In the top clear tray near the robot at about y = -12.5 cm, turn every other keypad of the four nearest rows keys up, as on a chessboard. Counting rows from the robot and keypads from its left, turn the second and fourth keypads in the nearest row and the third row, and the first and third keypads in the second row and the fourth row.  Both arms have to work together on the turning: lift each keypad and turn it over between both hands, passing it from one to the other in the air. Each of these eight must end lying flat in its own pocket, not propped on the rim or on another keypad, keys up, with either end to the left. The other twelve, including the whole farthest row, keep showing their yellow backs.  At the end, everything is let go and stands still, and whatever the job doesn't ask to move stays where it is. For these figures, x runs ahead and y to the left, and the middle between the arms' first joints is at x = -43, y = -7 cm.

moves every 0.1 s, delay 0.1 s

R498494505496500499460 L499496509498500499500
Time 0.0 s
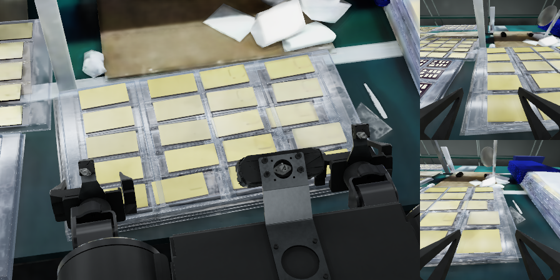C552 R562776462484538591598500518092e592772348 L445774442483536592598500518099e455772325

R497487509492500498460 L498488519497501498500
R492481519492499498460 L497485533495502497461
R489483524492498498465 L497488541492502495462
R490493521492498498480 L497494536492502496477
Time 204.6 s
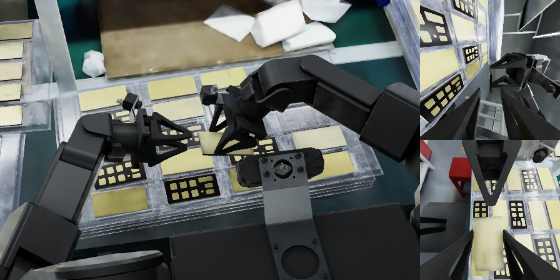C552 R501765457440579489482501598052e597722429 L489762456595526516526404505036e420745373

hold
R500500500500500500504 L511503501
L523507502
L529508503
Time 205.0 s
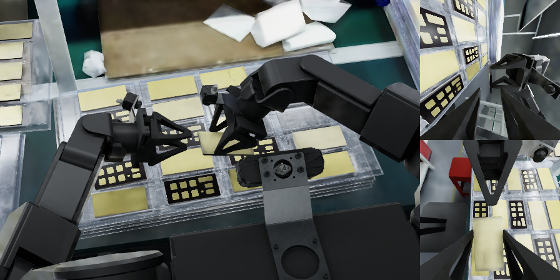C552 R501765457440579489482501598052e597722429 L490763457595526518526404504036e421746374

R500500500500500500490 L535508501
L522507501499501499465
R500500500500500500504 L508504500499501500465
L501505500499500500479
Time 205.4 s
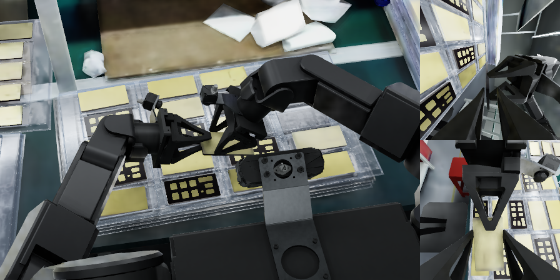C552 R501765457439579489483501598053e597722429 L498765458595526517525403505004e425747376

R500502499500500500490 L502501500
L502500500
R500502499500500499504 L503500499
R501502499500500499540 L503500500
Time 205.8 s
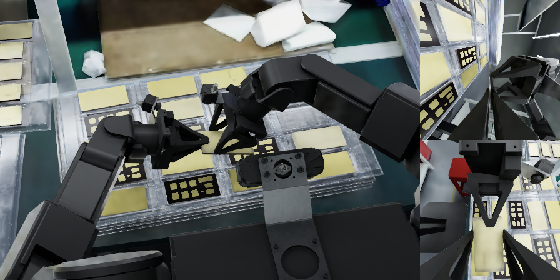C552 R501765457439579489483501598052e597722429 L498765458595525517525403505004e425747376

R500501499500500500540 L502501499
R500500499500499500531 L502500500
R500499500500499500512
hold
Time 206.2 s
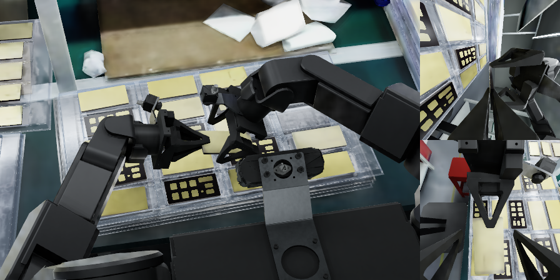C552 R501765457440579489483501598094e597722429 L499765458595525517525403505004e425748376

R499498501
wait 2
R504500501500500499500 L500501500521506504497
R509502502 L500501500543511508497
R513502503500500498500 L500505499545512508497e509504503
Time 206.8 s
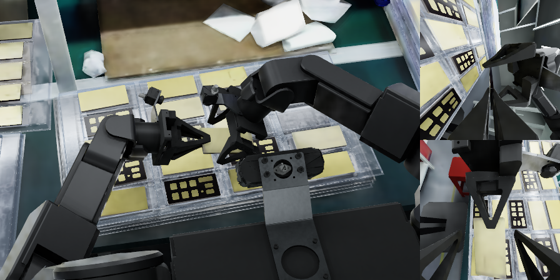C552 R502765457440579488482501598094e598722428 L499763457595525517529410469004e426748376

R515503504500501497500 L499506501545512508497e511503507
R512502503 L498502504544511505497
R511501503501500498500 L494501507540509506497
R508501502 L492496511526505503497
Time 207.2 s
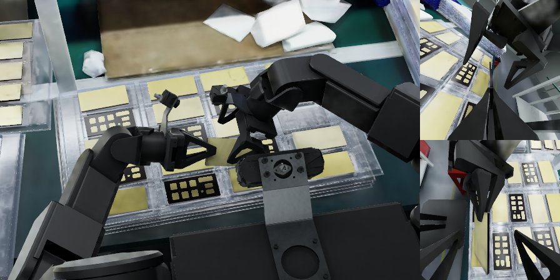C552 R507766459442581489483501599095e600721428 L501768454595527514525458413004e431749379

R507501502 L494490511522504501497
R507500501500499498500 L496494508529506504497
R508501502 L497490508530506501497
R506500503 L498485510519502497497
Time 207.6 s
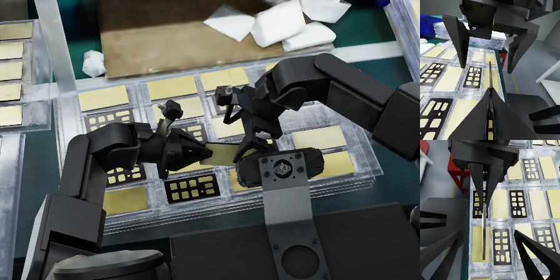C552 R509767459444582489482501598095e602721428 L500769456595529514516495401004e434750381

R504501503 L500479510529505496497e478485504
R502502502 L496492504545510506497e445463504
R501502502 L490491493558518513497e438458501
R501503502 L489492489558519518497
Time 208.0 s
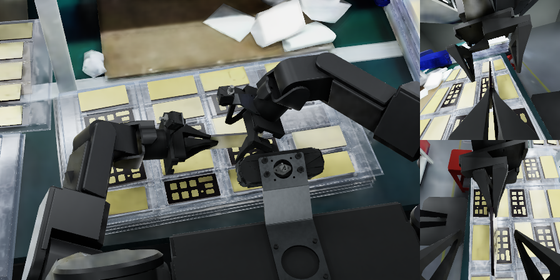C552 R509767459443582489482501598095e602721428 L499768459595523519506546412004e431747382

R501503502 L502493490551517512497
R501503502 L507495490548517509497
R501503501 L501498494548515509497
R501502501 L492504495546512510497
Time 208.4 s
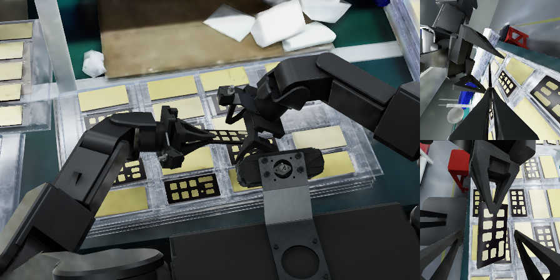C552 R510767459444582489482501598095e602721428 L502762458596523517479597484004e422741381

L492507495524506506497
L493506497502501502497
L492503500
L492501501
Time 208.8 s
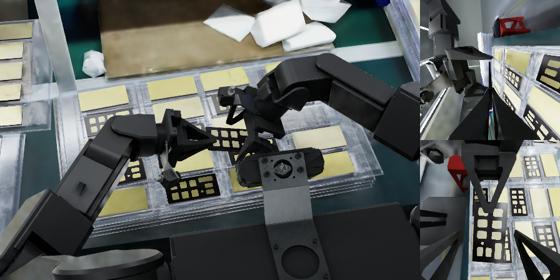C552 R510768459444582489482502598095e602721428 L502764457596524516476597497004e421742380

L492501501
L492500501
L494500501
L497500500
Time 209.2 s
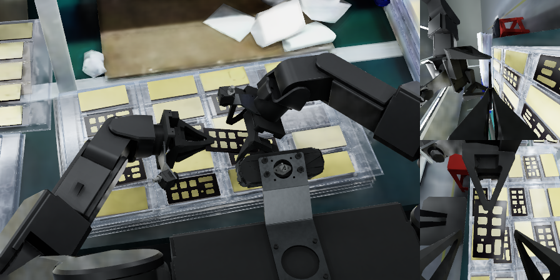C552 R510768459444582489482501598095e602720428 L500764457596525516475597496004e421741379

hold
hold
hold
R500500501501501499471
R499500502501502499471
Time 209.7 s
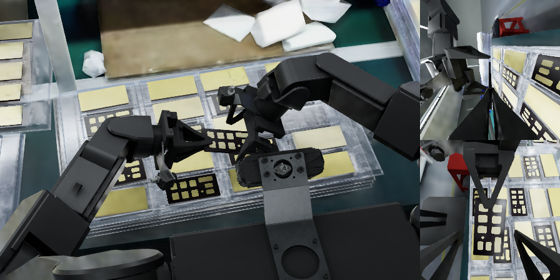C552 R510768460444582490484501599074e602720428 L500764457596525516475597496004e421741379

R498499499500500500462
R499500499500500500480
R499500499500500500491
R499499499500500500493
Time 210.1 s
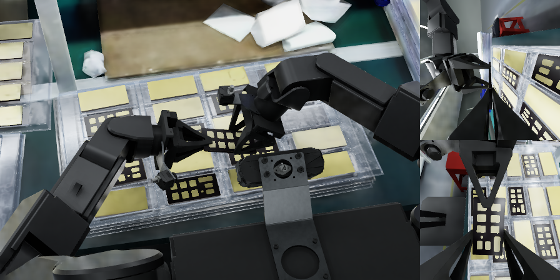C552 R510768460444582490484501599053e602720428 L500764457595525516475597496004e421741379

R499499499500500500493
R500499499500500500493
L500500500500500500533
L500500500500500500533
L500500501500500500525
L500500501500500500506
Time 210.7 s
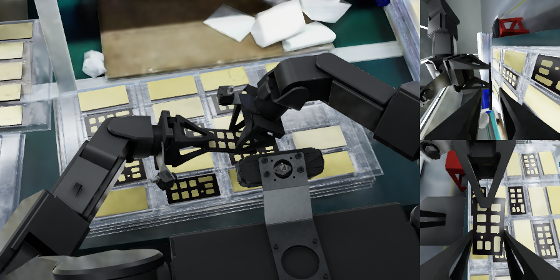C552 R510768460445583490484501599053e602720428 L500764456596525516475597496035e421741379

hold
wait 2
L493498499
L487497498
R510501504 L479495498
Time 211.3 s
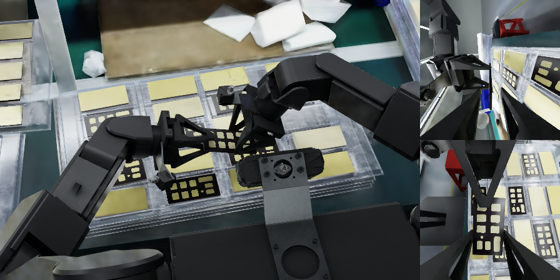C552 R510768460445583490484501599053e603720428 L498765456596525515475597495036e419741379

R521501509 L477492499
R531504521501501498490 L482492500
R536506531502502495490 L487491501502499500500
R534505534502503494490 L490490501
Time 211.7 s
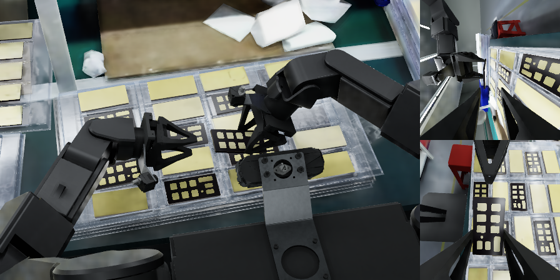C552 R519769465447584489479499598053e604717428 L490764455595527515474596493036e416739376

R532506533502502494490 L494491501
R533508533502502494490 L497493502
R533509534502502494490 L500493501
R521506522500502496490 L500493501
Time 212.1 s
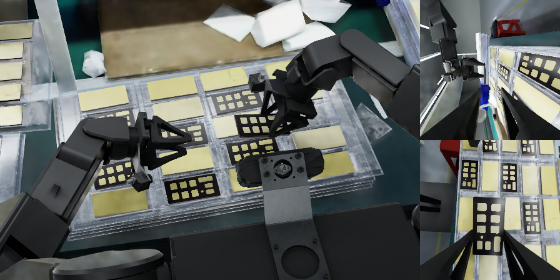C552 R532771476454588492478497598053e603712430 L489763455595527516474596494036e415738376

R518504522500503497490 L500495501
R518506524501500496490 L499498501
R524506531502501495490 L499498501
R517501523501502498490
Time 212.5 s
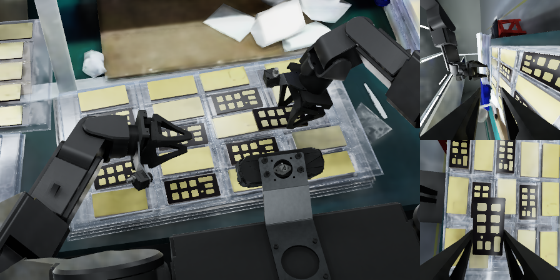C552 R539774483459591494475496597053e600709433 L489763455595526516474597495036e415738376

R517502520500502498490
R521508523501500496490
R524508527501501495490
R518505519501502495490
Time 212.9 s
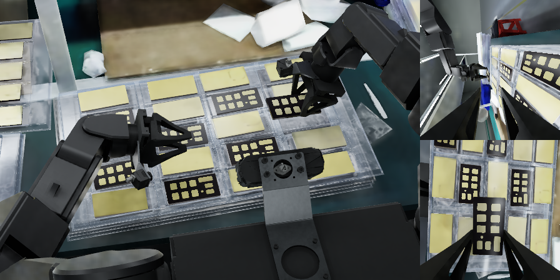C552 R546775493463593496474494596053e593702437 L489762455595526516474597495036e415738376

R515512513500502496490
R512517511e469491507
R515519510499502495490
R514510509500502495490
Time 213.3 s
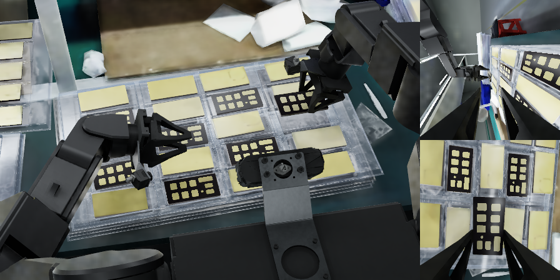C552 R549781496463593495473495596053e585698439 L489762455595526516474597495036e415738376

R509508504500503498490
R508510501501502498490
R505511498
R502511495
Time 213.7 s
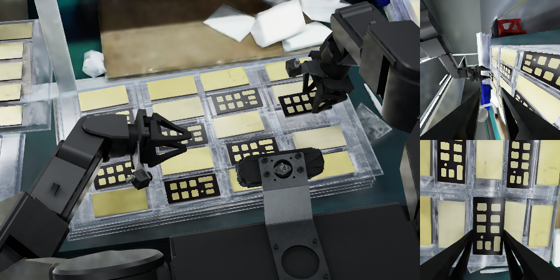C552 R551783497466594497474494596053e580699439 L489762455595526516474597495036e415738376

R502513494
R501511495
R502510496
R502508497
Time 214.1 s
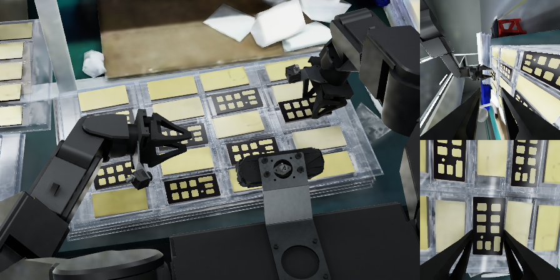C552 R551786496466594497473494596053e580700439 L489762455595526516474597495036e415738376

R502508497
R502507497
R502506497
R503505498
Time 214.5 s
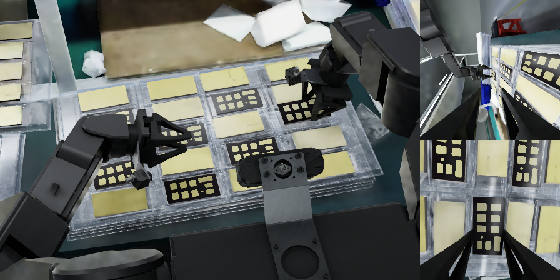C552 R550787496465594496473494596053e580701439 L489762455595526516474597495036e415738376

R502505498
R503505498
R503504498
R502504498
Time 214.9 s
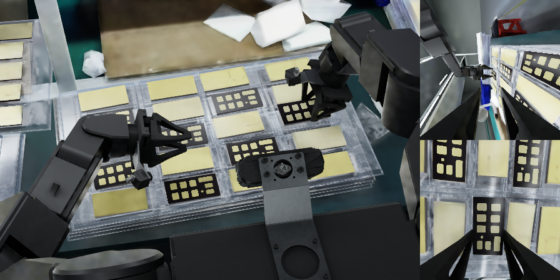C552 R551788496466594496473494596053e580701439 L489762455595526516474597495036e415738376

hold
hold
hold
hold
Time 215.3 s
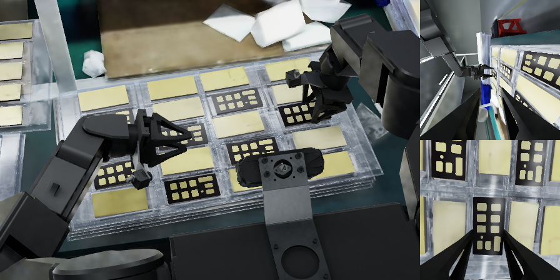C552 R551788495465594496474494596053e580701439 L489762455595526516474597495036e415738376

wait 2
R501502500
R501501500500500500514
R501501500500500500507
hold
